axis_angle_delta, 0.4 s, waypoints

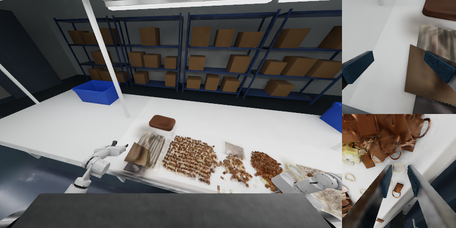R 204 -688 18, 0 0 -100, -94 -35 0, 28. L 509 416 129, 73 2 -69, 0 -100 -3, 94. Base. Camera 59 1 830, 78 0 -63, 0 -100 0

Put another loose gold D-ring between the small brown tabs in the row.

right position: 0.1 0.1 -0.6; rotation: 0.08 0.04 -1.00 0.7; gripper: 1.1
left position: 0.0 0.0 0.0
base: 0.0 0.0 0.0
